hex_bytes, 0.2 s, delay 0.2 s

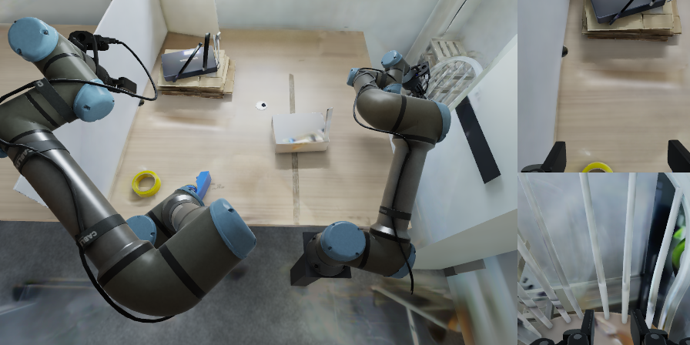R 803 954 932, 79 61 -7, -15 8 -99, 34. L -406 591 575, 0 89 46, 100 1 -2, 87. Camera 1006, 1 88 47, 100 -1 0

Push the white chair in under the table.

8A893397A78681B8289C5800800800800800800017
